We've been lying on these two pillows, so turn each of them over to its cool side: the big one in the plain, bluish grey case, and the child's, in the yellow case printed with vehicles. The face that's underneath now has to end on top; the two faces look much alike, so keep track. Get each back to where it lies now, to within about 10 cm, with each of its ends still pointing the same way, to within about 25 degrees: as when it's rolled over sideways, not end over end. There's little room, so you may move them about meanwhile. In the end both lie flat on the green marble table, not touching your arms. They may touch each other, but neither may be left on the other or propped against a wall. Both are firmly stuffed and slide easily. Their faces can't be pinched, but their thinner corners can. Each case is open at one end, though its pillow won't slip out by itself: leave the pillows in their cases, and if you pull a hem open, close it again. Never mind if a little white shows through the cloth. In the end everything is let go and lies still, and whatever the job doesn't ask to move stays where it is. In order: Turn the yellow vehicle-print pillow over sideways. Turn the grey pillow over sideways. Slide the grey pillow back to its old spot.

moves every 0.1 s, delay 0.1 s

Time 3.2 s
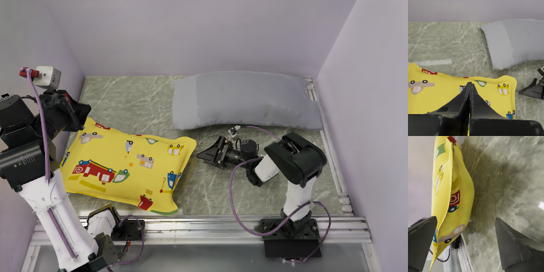C559 R496721363413523543533593518078 L422633359525528593596483480000

R495481510506499506500
R495483509506500505500
R497490505503500503500
R499497501
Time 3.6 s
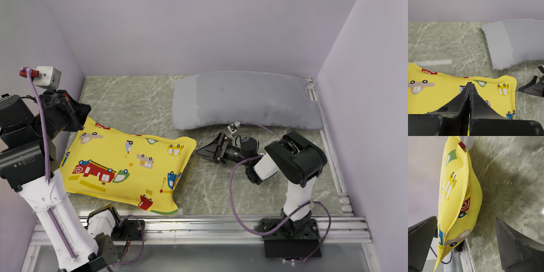C559 R495716365411516543528593523078 L422633359525528593596483480000

hold
hold
hold
R491502503500500500506
R481504507500500500506
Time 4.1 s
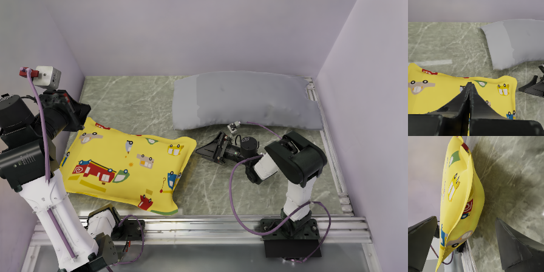C559 R495716366411516543528593523079 L422633359524528593596483480000

R473505510500500500505
R470506510
R479505505
R483506506499503498500
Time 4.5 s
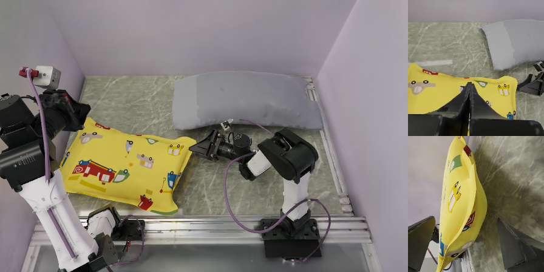C559 R486716369410513541526593525083 L422633359524528593597483480000

R485508506498503498500
R486509506498503497500
R486511504497502497500
R489512503497502497500
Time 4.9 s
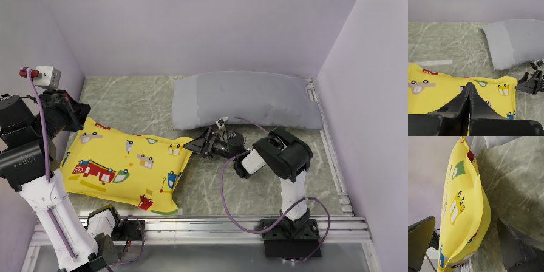C559 R482715371410512543525593526083 L422633359524528593597483480000

R490512503497502497500
R491512502496502497500
R492510501497502497500
R491509501497501497500
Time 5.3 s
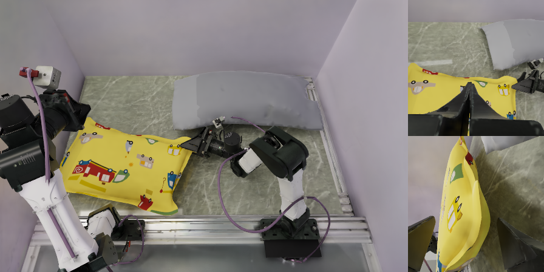C559 R480716372411513543526593526083 L422633359524528593597483480000

R490510502497501497500
R492511501497501497500
R495512500497501497460
R497511498496501496460
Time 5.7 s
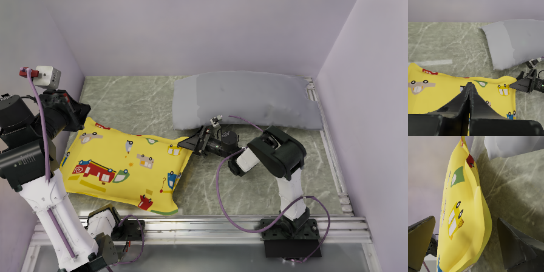C559 R478716373411512543525593526073 L422633359524528593596483480000

R498510498497501497460
R497507498498501497460
R497506498498501497460
R498506498498501498460
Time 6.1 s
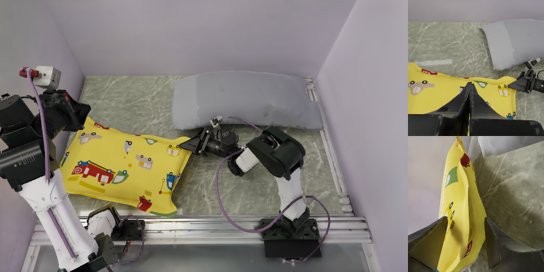C559 R478717373411514543526594524050 L422633359524528593596483480000

R499506499
R501505499
R501505500
R501505500
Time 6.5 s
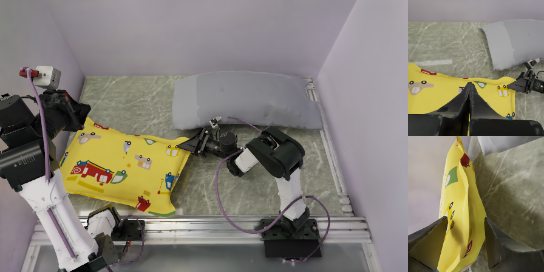C559 R477717373411514543526594523050 L422633359524528593596483480000

R501505500
R501505500
R501505500
R501504500
R501504500
R501504500
R501503500
R501503500
R501502500
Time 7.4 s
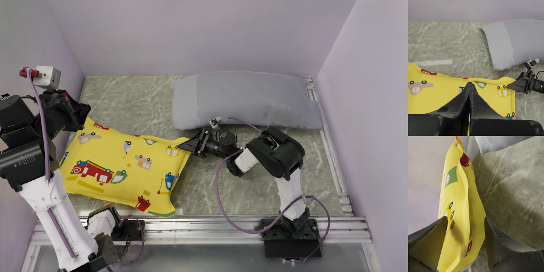C559 R477718373411515543527594522050 L422633359524528593596483480000

R501502500
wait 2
R503488499509499497490
R505474498516499495490
R507462497523498494490
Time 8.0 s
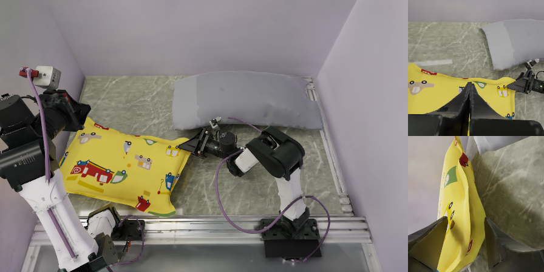C559 R477717372411516543528593525050 L422633359524528593596483480000

R509454496528497494490
R510456496529497495490
R510459495529497496490
R508458494529496497490
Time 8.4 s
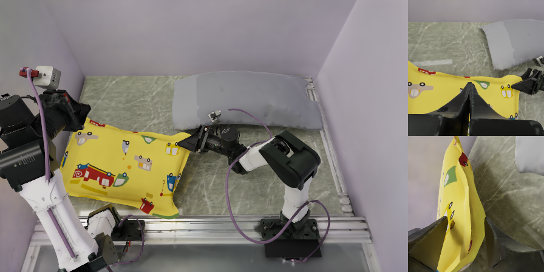C559 R478706371411510543533581549050 L422633359524528593596483480000

R507456493529496497490
R506456492531496498490
R506456492532496498490
R506458492532496499490
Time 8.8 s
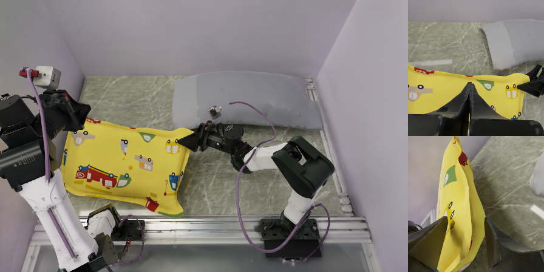C559 R478696369409504541534565568050 L422633359524528593596483480000

R506460492532496499490
R506460491534496500490
R506461491535496500490
R506468494528497501490
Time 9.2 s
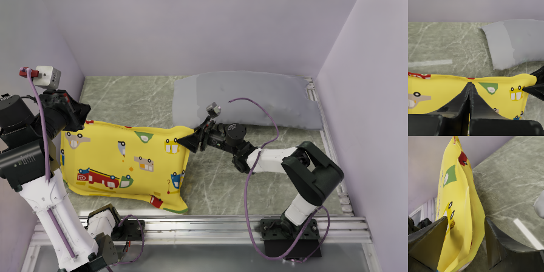C559 R478688366407497536531546583050 L422633359524528593596483480000

R506476497521499502490
R506482500515500502490
R506484501511501503490
R506485501510501503490
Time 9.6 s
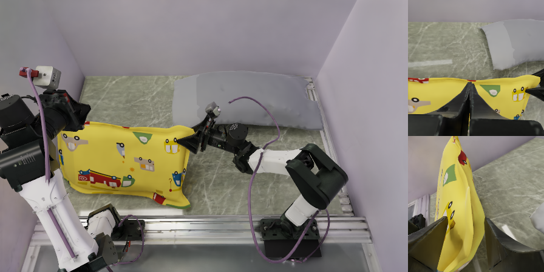C559 R478686365406495534529537588050 L422633359524528593596483480000

R506485501509501503490
R506485501508501504490
R505487501506501504490
R504489502503501504490
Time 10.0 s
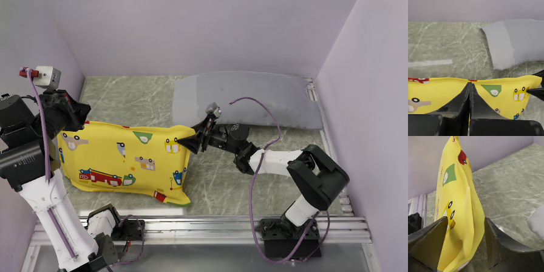C559 R479684365406493533530531590050 L422633359524528593596483480000

R503490502501501503490
R502491502500501503490
R501492501
R499493499499500503490
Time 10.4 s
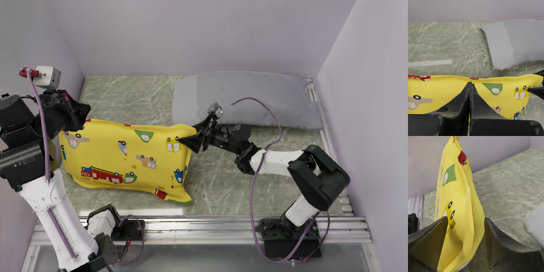C559 R480684366406492534531529591050 L422633359524528593596483480000

R499493499499499503490
R499493499499499503490
R499494499
R499495498
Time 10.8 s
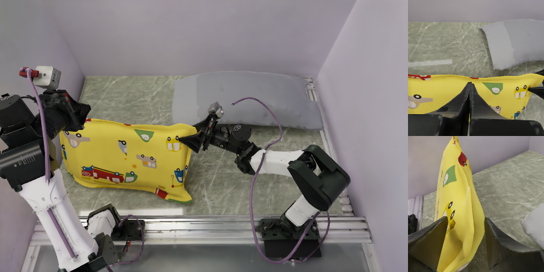C559 R480683366407490535531529591050 L422633359524528593596483480000

R498497498
R498497498
R498497497
R498498497
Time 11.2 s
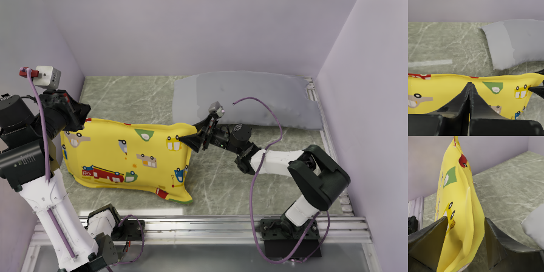C559 R480682366407490535531530590049 L422633359524528593596483480000

R498498497
R498499498
R498500498
R499500498
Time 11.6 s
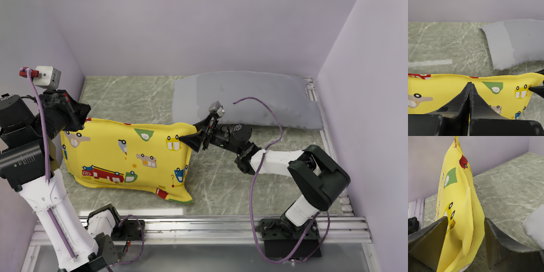C559 R480682366407489535531530590049 L422633359524528593596483480000

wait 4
R500493496508499499490
R501486494516499499490
R502480491523501498490
R505475491529503497490
R507477494530509496490
R509481498530514496490
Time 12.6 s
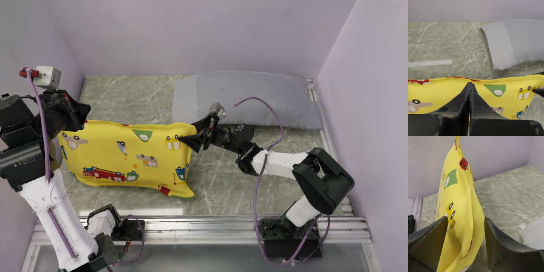C559 R480675363406483530528512595049 L422633359524528593596483480000

R506489502527520494490
R503493508525524494490
R498495510526525492490
R495498510527524490490
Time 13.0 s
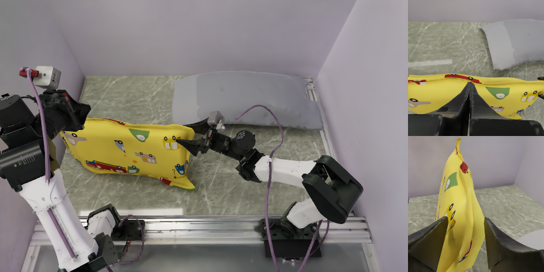C559 R478670358408477533535491593049 L422633359524528593596483480000

R493502508529519489490
R491503505531515488490
R491507502531510487490
R489510499532507487490
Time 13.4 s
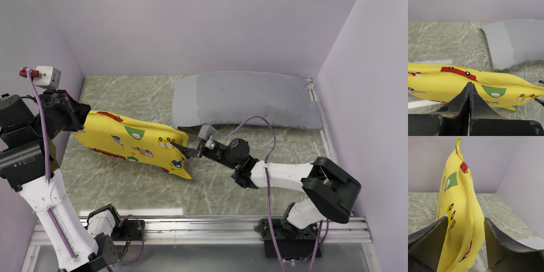C559 R474669355409475533540467585049 L422633359524528593596483480000

R490514496531504486490
R491517492532501486490
R492521488531498486490
R494525485531496486490
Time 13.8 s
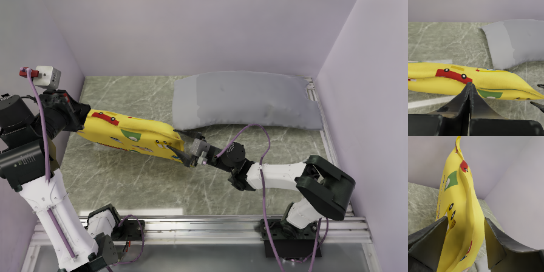C559 R471670352406475525535443574049 L422634359524528593596483480000

R496530482531495486490
R497534480531494486490
R498539479531494487490
R498542479531494487490
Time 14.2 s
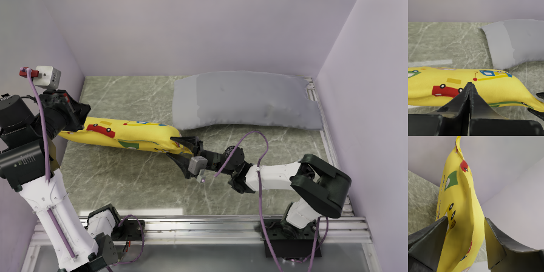C559 R470675346403479511523423560049 L422634359524528593596483480000

R499546479530494487490
R499547478530494487490
R499551478530495487490
R499555478530495487490
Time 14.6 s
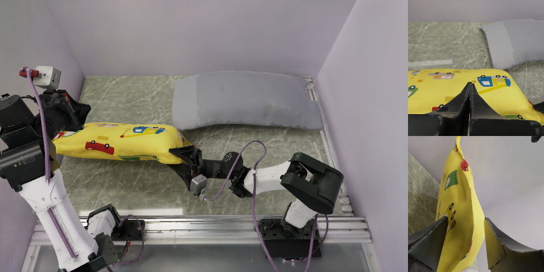C559 R470683339401485498513409539049 L422634359524528593596483480000

R498556480529496487490
R498554483526498488490
R498550487522499489490
R499545490518500490490
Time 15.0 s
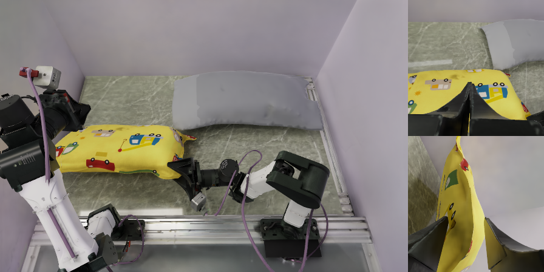C559 R468694334401493490505401515049 L422634359524528593596483480000

R500541493515501491490
R501537494512501491490
R501534496510502491490
R501533497509502491490
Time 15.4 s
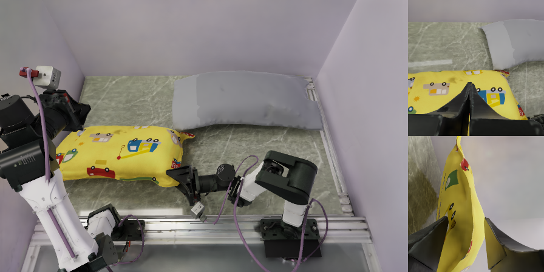C559 R467699331401497487503400505049 L422634359524528593596483480000

R501533498508502491490
R502533499508503491490
R502533499508503491490
R502531500507503492490
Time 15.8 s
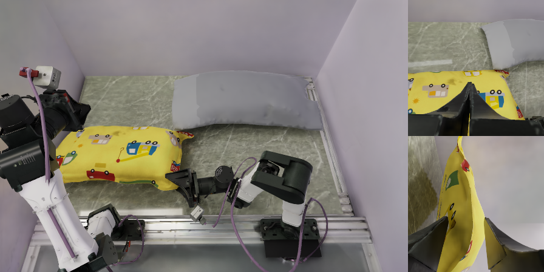C559 R467701330401499486501400499049 L422634359524528593596483480000

R503529501506503492490
R503526503504504492490
R504524503503504492490
R504524503503504492490
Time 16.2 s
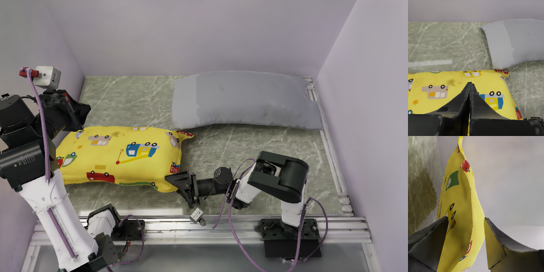C559 R467703329401499485501400497049 L422634359524528593596483480000

R504524503503504492490
R504523504502504493490
R503520505501504493490
R502515505500503495490
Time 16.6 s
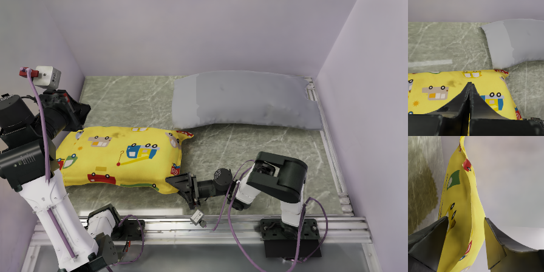C559 R467706329401503486498400493048 L422634359524528593596483480000

R501511504498502496490
R501508503497502497490
R501506502497501498490
R501505502497501498490
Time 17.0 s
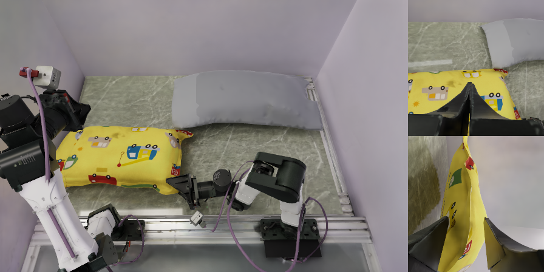C559 R467707329401505488496400492048 L422634359524528593596483480000

R500504501497500498490
R500503500
R500502499
hold
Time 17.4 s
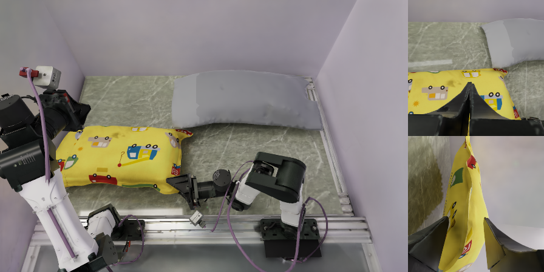C559 R467708330401506489494400492047 L422634359524528593596483480000

hold
hold
R504507495503500498490
R508514491509500495490
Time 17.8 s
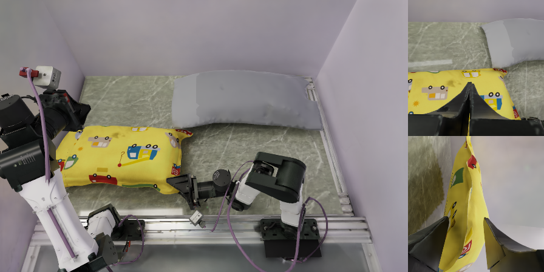C559 R468709330401507489494400493047 L422634359524528593596483480000

R513521487514501494490
R514524485519501493490
R508522489516500491514
R502521496511500488500
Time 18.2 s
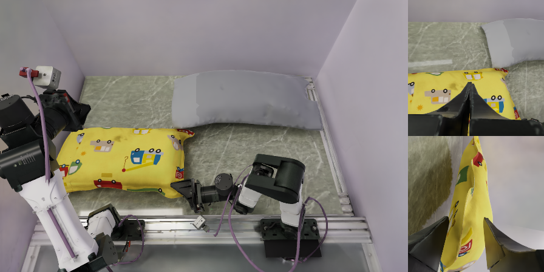C559 R472716327402516492485402485047 L422634359524528593596483480000

R498519502506501486516
R494511502503500486505
R488499500502499489511
R483492499502498490509
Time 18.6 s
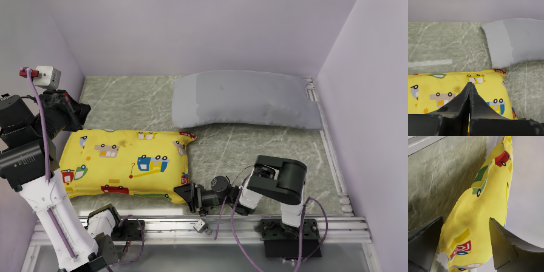C559 R475728329408538496462408491065 L422634359524528593596483480000

R482492498501497490513
R483494496500497489508
R490493499499498489509
R497493501498499489500
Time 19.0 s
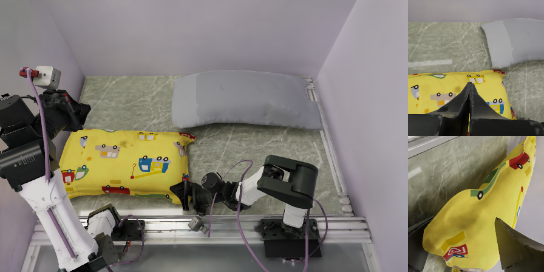C559 R473731330415553496447415496079 L422634359524528593596483480000

R506490503498499492500
R514490504498499494500
R510490503
R510488503499498502500
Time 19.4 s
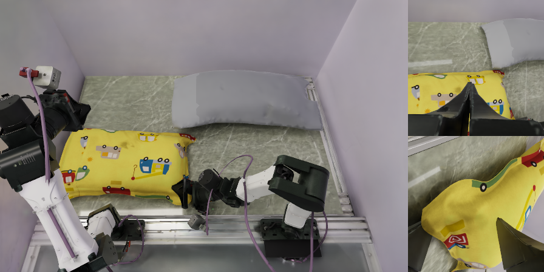C559 R478731332421562497438421501081 L422634359524528593596483480000

R509488500499497504500
R511489497499496505500
R506489495499495505500
R502487494499494505500
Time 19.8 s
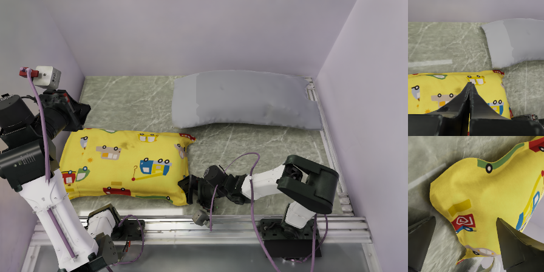C559 R483731334422562499438422505081 L422634359524528593596483480000

R500486494499493505500
R502486494499494505500
R502486494500494505500
R503487493500494505500
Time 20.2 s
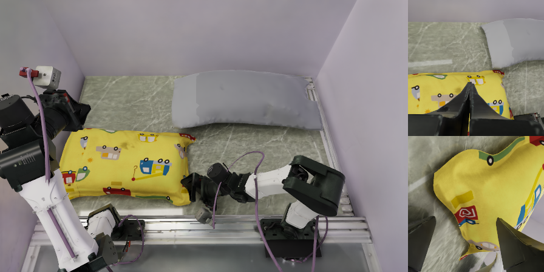C559 R486730335422562499438422507081 L422634359524528593596483480000

R502488493500494505500
R500489493500493505500
R497489492500493505500
R495490492501493505500
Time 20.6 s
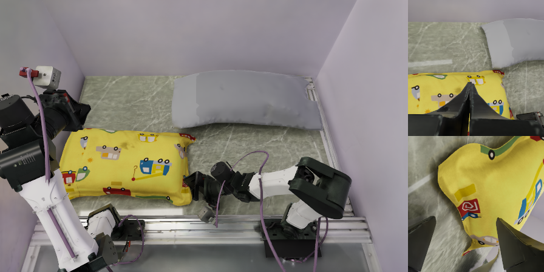C559 R488729335422562499438422509081 L422634359524528593596483480000

R494490491501493505500
R494490492501493505500
R493489492502493505500
R494490493502493505500
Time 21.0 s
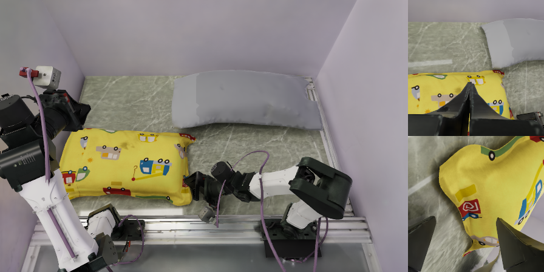C559 R487729334421561497439421508081 L422634359524528593596483480000

R495493495502495504500
R496496497501496503500
R497497500
R497497501
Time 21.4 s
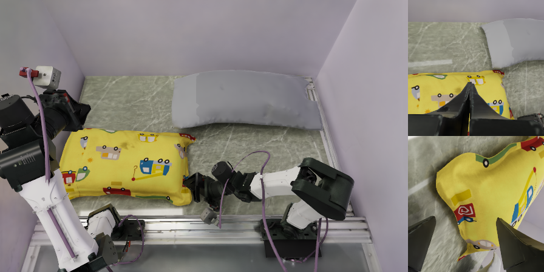C559 R486727333420559493441420504081 L422634359524528593596483480000

R498498502
R499499502
hold
hold
